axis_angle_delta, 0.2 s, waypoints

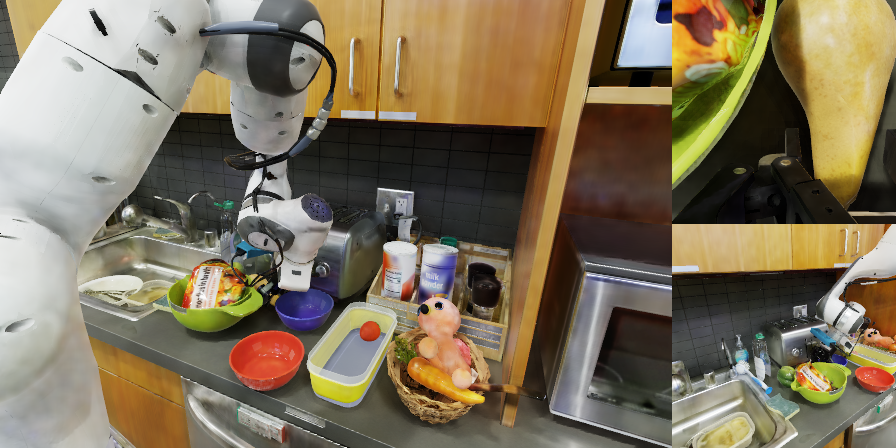R 534 189 27, 18 54 -82, 98 -8 16, 50. Camera -78 -382 502, 80 51 -32, 54 -84 2

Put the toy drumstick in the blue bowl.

position: 0.3 0.1 -0.4; rotation: -0.86 -0.45 -0.25 1.3; gripper: 5.0
